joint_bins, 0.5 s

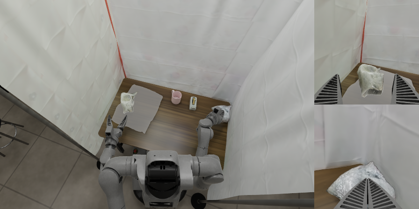R joints -84 3 10 -133 12 -62 -43, 483 -487 113, 57 -64 -51, -64 -74 21, 0. L joints 127 -9 -22 -145 -15 13 -22, 404 311 191, 98 -5 -21, -3 -99 11, 119. Camera -136 22 1375, 48 0 -88, 1 -100 0

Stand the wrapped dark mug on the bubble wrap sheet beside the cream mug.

124 127 123 125 128 129 127 0 128 128 128 128 128 128 128 254
